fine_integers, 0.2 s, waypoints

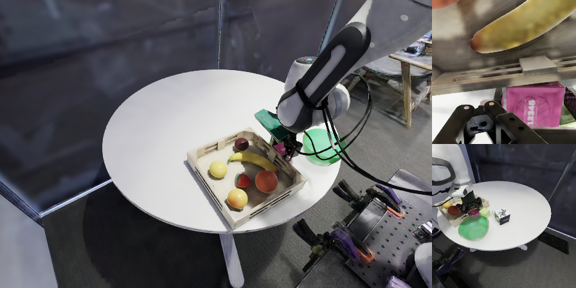R 498 -30 35, -1 0 -100, 97 -25 -1, 71. Camera 217 496 613, 55 -44 -70, -61 -79 2
49769,-2999,3536,-24838,-19179,90,7118

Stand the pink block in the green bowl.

49663,-3035,3461,-24710,-19337,56,7187
